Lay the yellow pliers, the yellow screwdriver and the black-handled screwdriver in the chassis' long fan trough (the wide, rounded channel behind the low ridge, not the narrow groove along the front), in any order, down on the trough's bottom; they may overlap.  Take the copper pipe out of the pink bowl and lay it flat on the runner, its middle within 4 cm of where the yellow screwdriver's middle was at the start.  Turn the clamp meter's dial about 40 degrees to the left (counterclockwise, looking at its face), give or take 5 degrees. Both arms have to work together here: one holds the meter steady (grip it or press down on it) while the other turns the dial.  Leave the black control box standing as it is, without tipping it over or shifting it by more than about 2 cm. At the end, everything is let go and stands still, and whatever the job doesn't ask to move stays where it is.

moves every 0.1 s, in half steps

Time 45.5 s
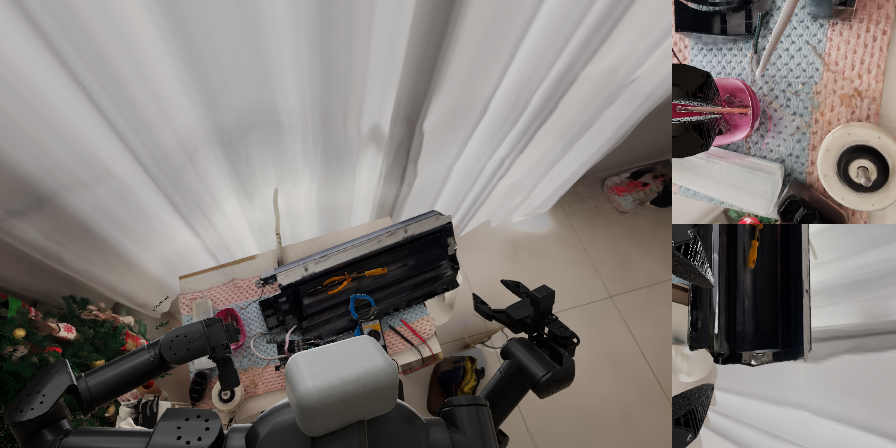C566 R606776329464558573591505541092e575766228 L423809297492599514406497466007e370704239

L495508518496500496500
L495508514496500496500
L497506516496498496500
L498504510
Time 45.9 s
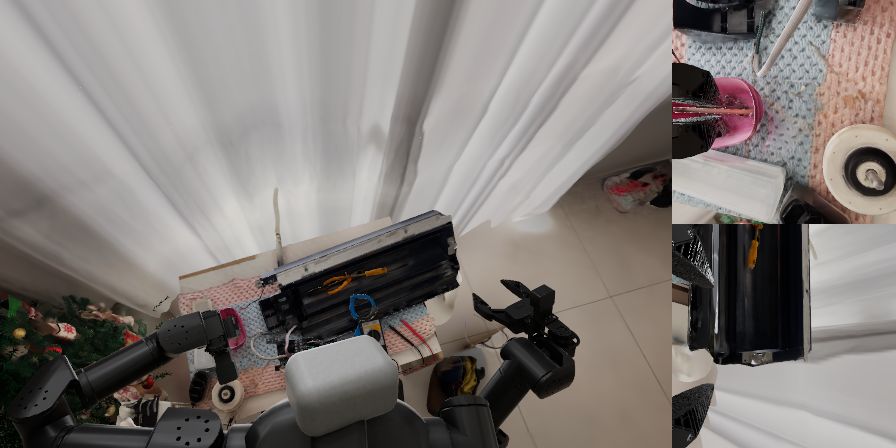C566 R606776329464558573591505541092e575766228 L423811298495599511406499465008e371704241

L500504510
L500506506
L498506504
L498508500
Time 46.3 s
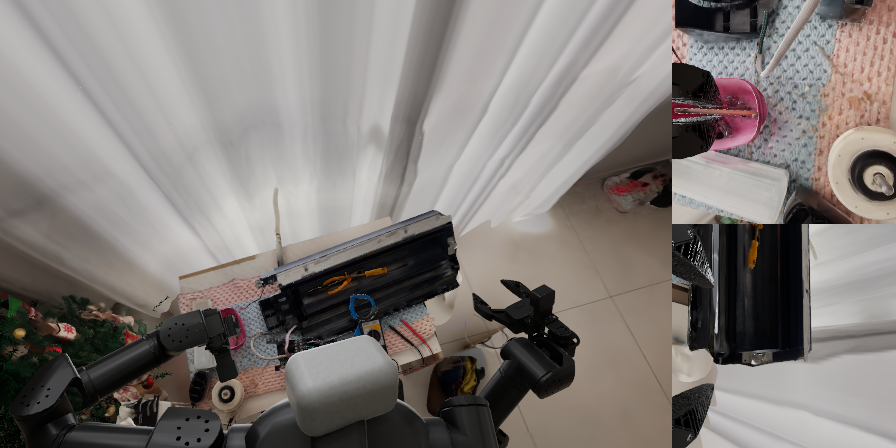C566 R606776329464558573591505541092e575766228 L423812300495599511406499465008e371705242

L500508500
L500508502
L500508502
L500508502
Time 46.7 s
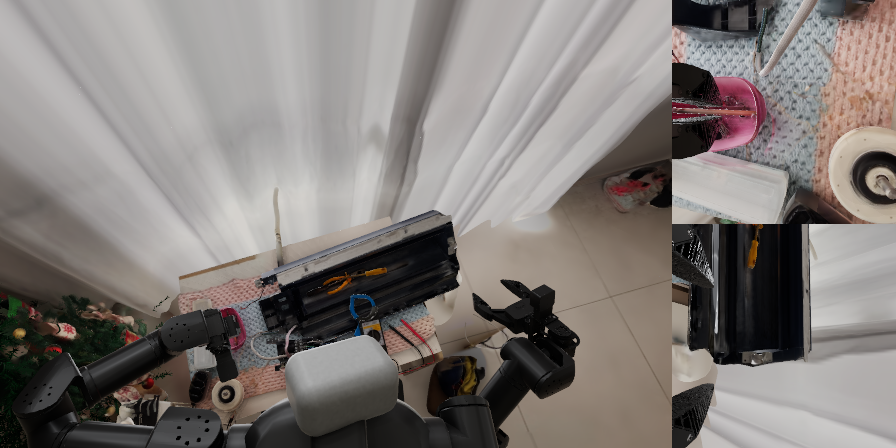C566 R606776329464558573591505541092e575766228 L423813300495599511406499465008e371706242

L500508502
L500508502500500498500
L498508500
L498508500
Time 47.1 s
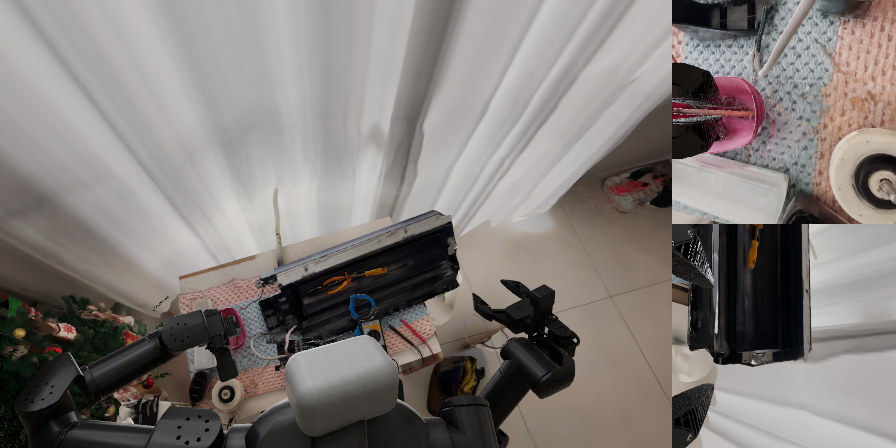C566 R606776329464558573591505541092e575766228 L423815300496599511406500465008e371706243

L498506500
hold
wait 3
L500504500
L500506502
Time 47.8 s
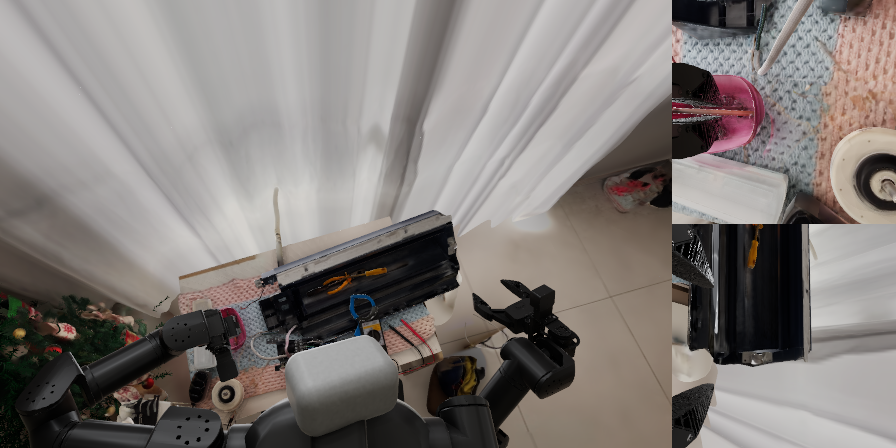C566 R606776329464558573591505541092e575766228 L422816300496599511406500465008e371707243

L500508502
L500508502498500498500
L498508500
L498506502
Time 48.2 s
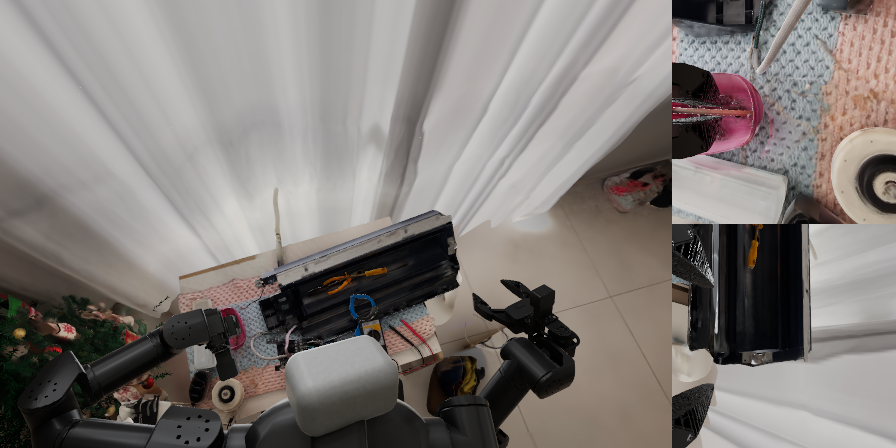C566 R606776329464558573591505541092e575766228 L422817300497599510406500465008e372707244

L500506502
L500508502
L498508502500498500500
L498508502
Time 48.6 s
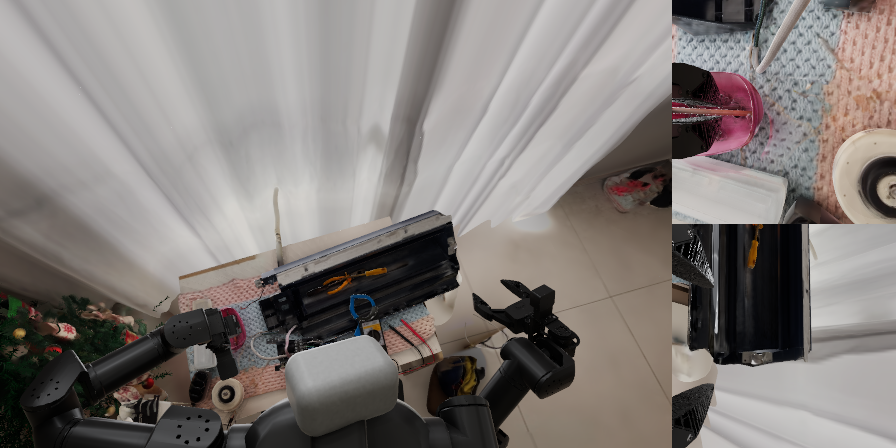C566 R606776329464558573591505541092e575766228 L422819301497599510407500465008e372708244

L498506502
L500506502
L500508502
L500508500
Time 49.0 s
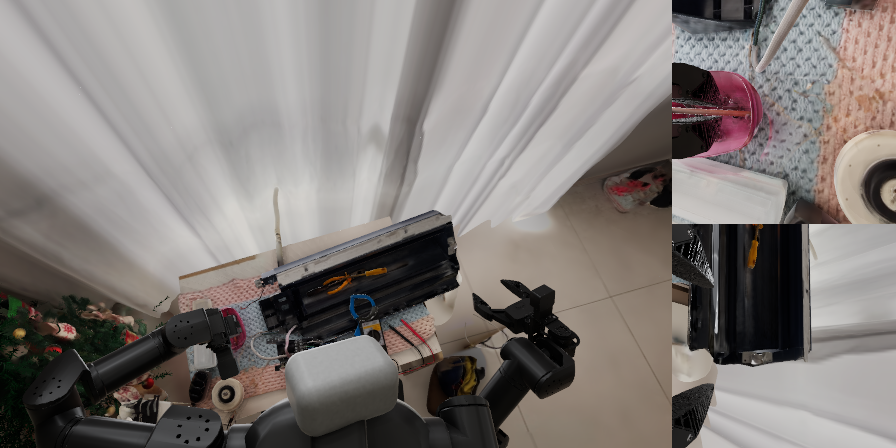C566 R606776329464558573591505541092e575766228 L422820301497599510407500464008e372709245

L498508500
L500508500
L500508502
L500506502
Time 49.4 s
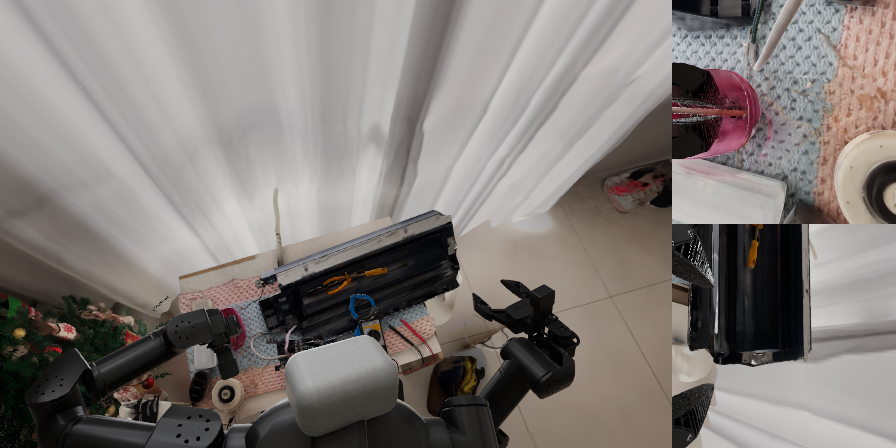C566 R606776329464558573591505541092e575766228 L422822301497599510407500464008e372709245

L498506502
L500506500
L500508500
L500508500
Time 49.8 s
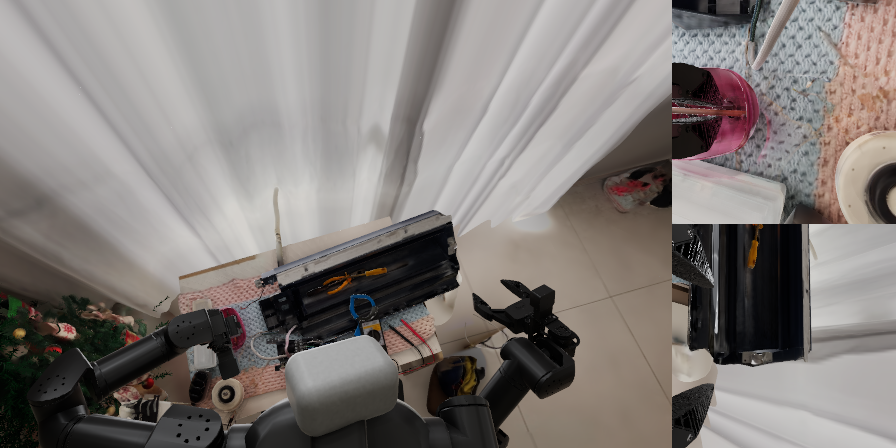C566 R606776329464558573591505541092e575766228 L422823301497599510407500464008e373710246

L498506502
L500506502
L500508502
L500506500
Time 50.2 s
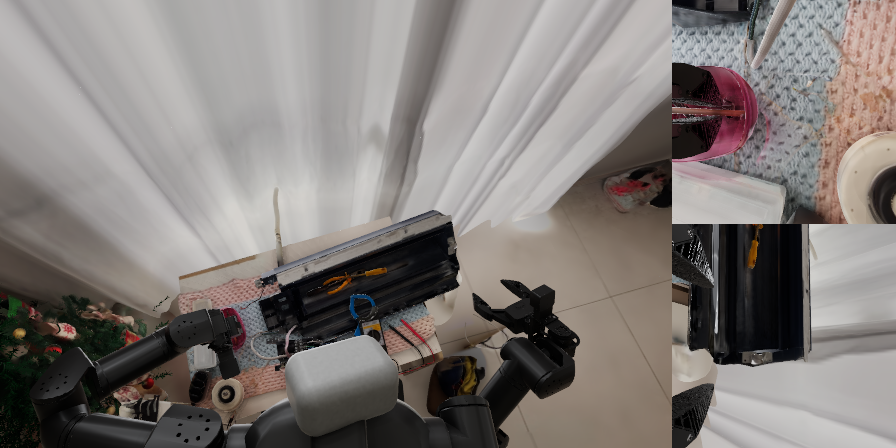C566 R606776329464558573591505541092e575766228 L422824301497599510407500464008e373711246

hold
hold
hold
hold
L500500500498500500492
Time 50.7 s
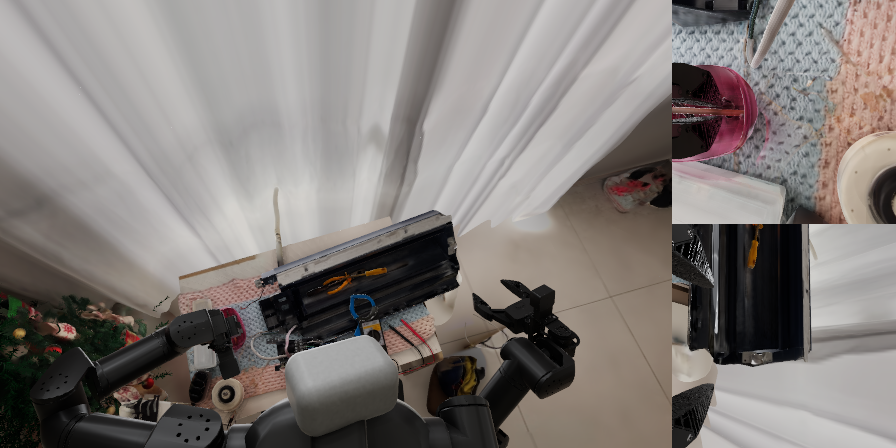C566 R606776329464558573591505541092e575766228 L422825301497599510407500464007e373711246

L500500500498500500492
L500500502500500500495
L500500500500500500495
L500500500500500500495
L502498500500486500495
L502496500500472500495
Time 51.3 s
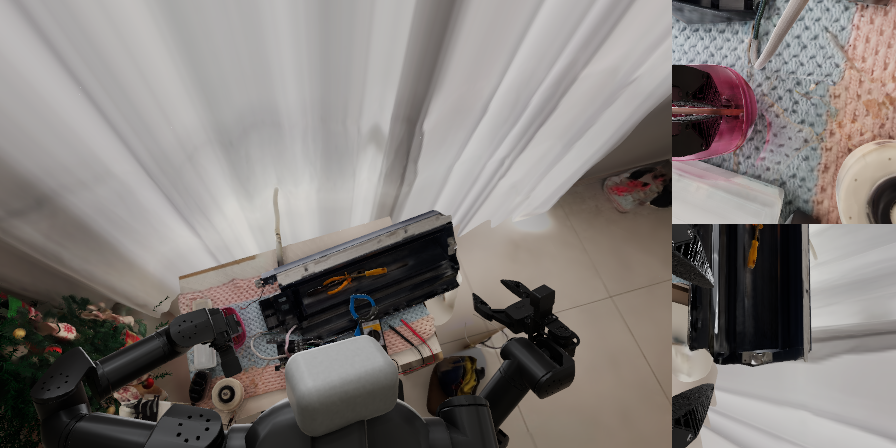C566 R606776329464558573591505541092e575766228 L422824302496599509410500457005e373711246

L504494496500474498495
L504490494500482498495
L498478496500490500495
L498468498
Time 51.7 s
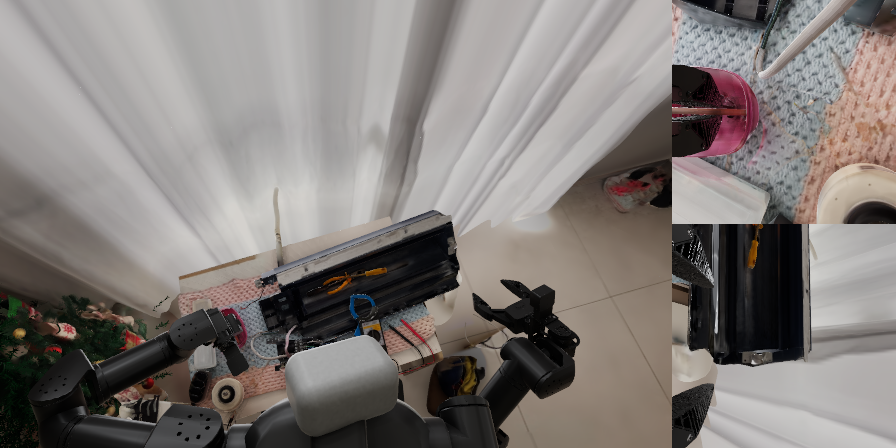C566 R606776329464558573591505541092e575766228 L422821301496600509415501448005e372710245

L496460502500496500495
L494456504498494502495
L490448500496486504495
L488444495496480504495
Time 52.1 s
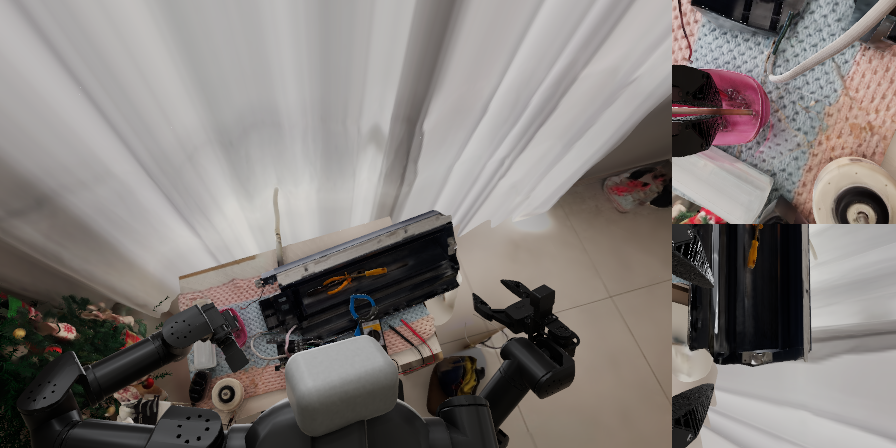C566 R606776329464558573591505541092e575766228 L421814300494600506418498443005e371707243

L493434474496474504495
L500426452494472504495
L504454466496484502495
L500484492
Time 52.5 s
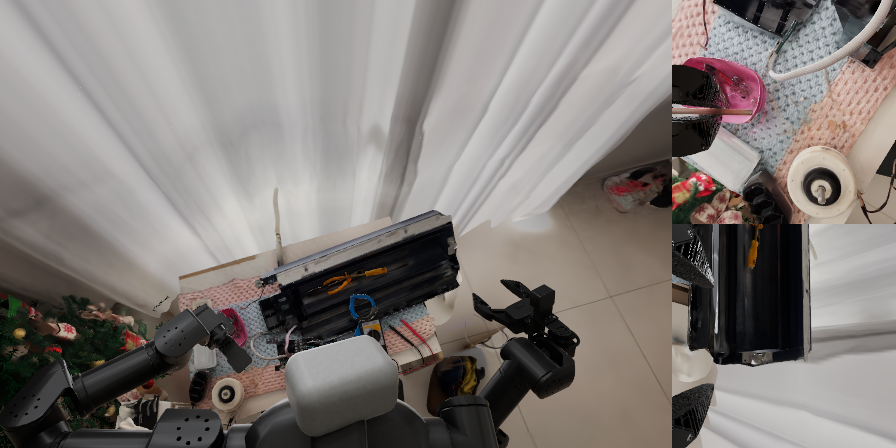C566 R606776329464558573591505541092e575766228 L421802294491600500429494430005e370702238

hold
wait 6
L511508488496494496495e500504502
L530530459483474487495e504514508
L552554422469454478495e505530512
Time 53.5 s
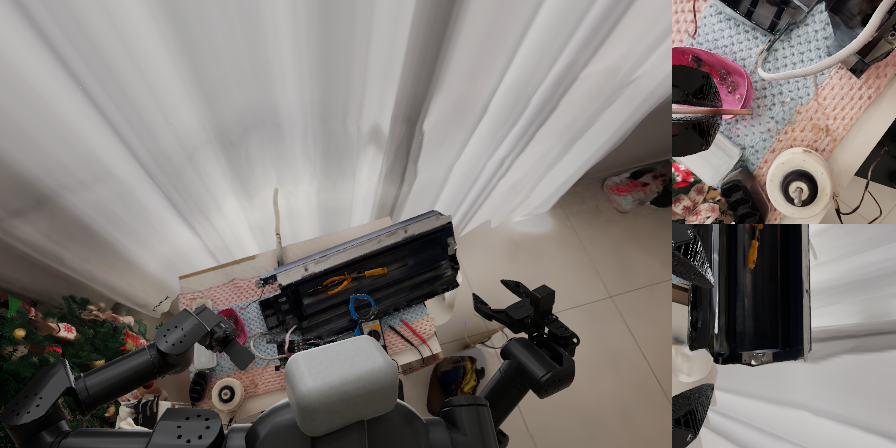C566 R606776329464558573591505541092e575766228 L424806288498600491439492421005e370704239

L559562399461446480495e508540510
L549556394461450486495e508540504
L534538426472466493495e506530502
L514518469488486497495e504516502
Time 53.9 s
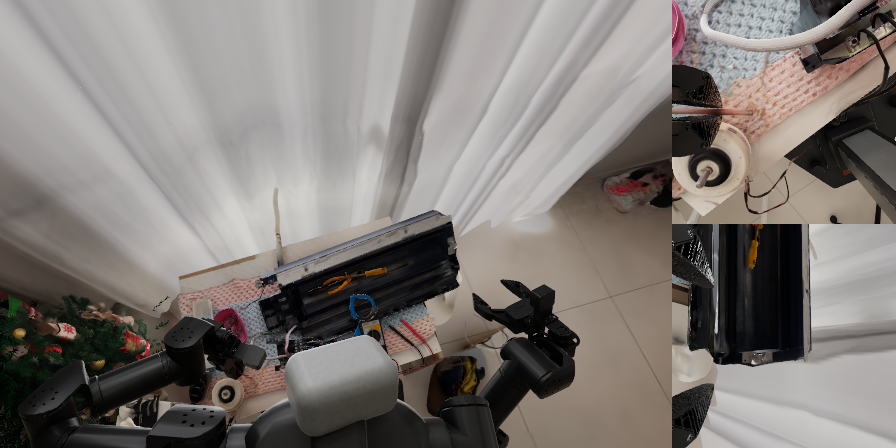C566 R606776329464558573591505541092e575766228 L432814271511595471463477410005e371709240

L506504494
hold
hold
hold
L506510500496488500495
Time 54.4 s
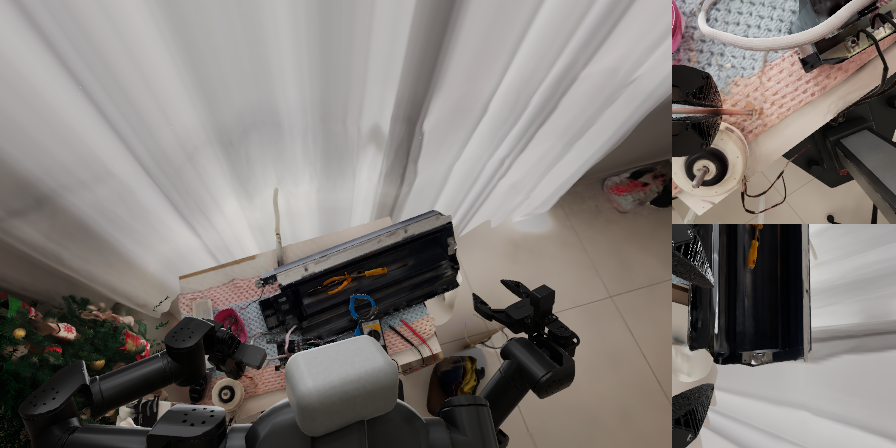C566 R606776329464558573591505541092e575766228 L433815270513595470466476409005e372710240

L510518500492478502495
L510524502492474502495
L512524503494474502495
L510524502494476502495
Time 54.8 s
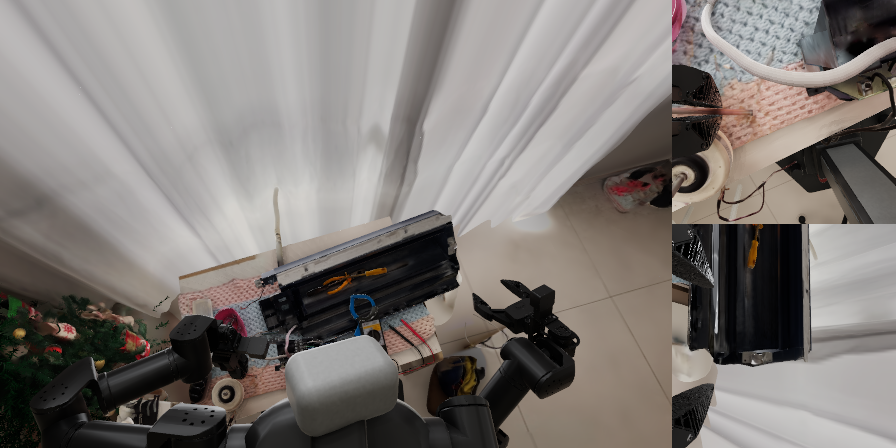C566 R606776329464558573591505541092e575766228 L435819271517593468483470406005e373714242

L514526503492476500495
L512528505492476502495
L508520504496484502495
L508518502498492500495
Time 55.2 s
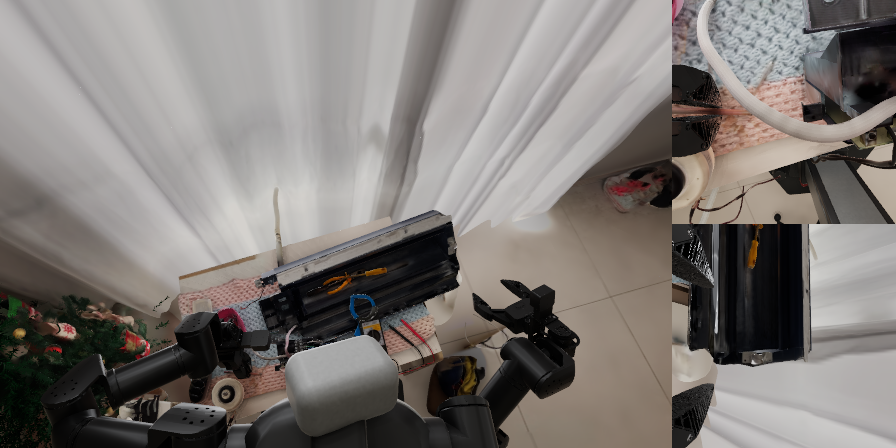C566 R606776329464558573591505541092e575766228 L437823271521592466496466406005e375718244

L508520500498492500495
L508518498
L506512498
L502506500500500500514
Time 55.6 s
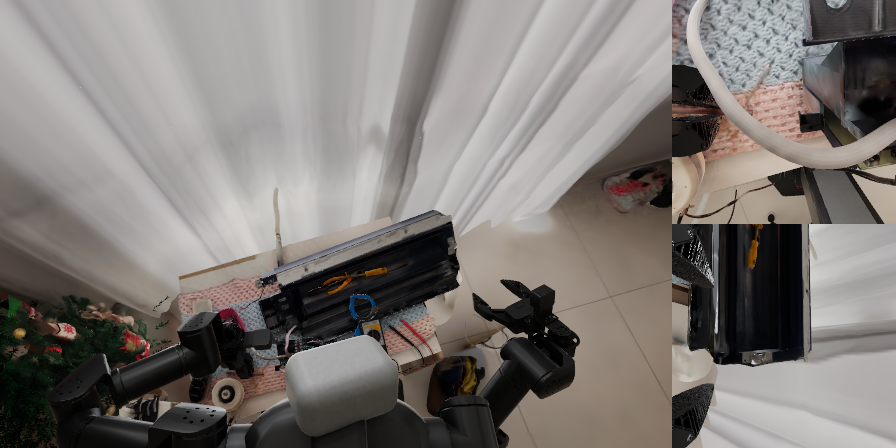C566 R606776329464558573591505541092e575766228 L438826271522592466499466406006e376721244

L500504500500500500509
L500502500500500500507
hold
hold
